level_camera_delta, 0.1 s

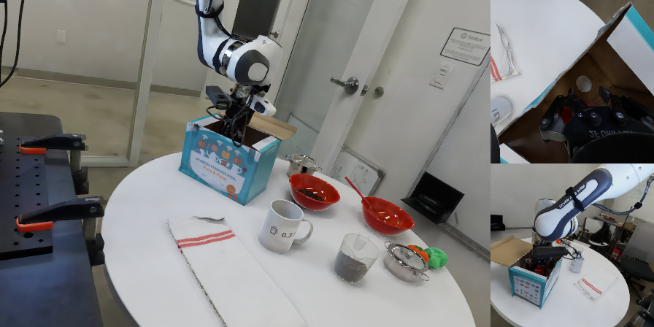R 35 393 883, -16 99 -5, -31 -1 95, 57. Camera 474, 12 41 90, 96 -27 0

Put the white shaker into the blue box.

R498448497499500501501
